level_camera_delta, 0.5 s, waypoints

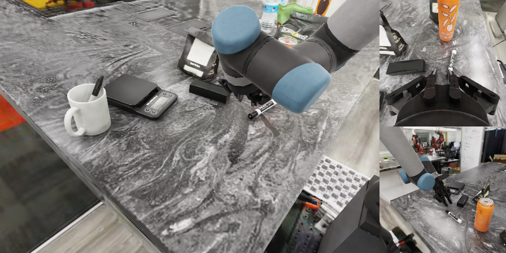R 175 357 542, 34 79 52, 84 -1 -54, 30. Camera 416, 4 65 76, 100 -6 0

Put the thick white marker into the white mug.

R524501490504503499499
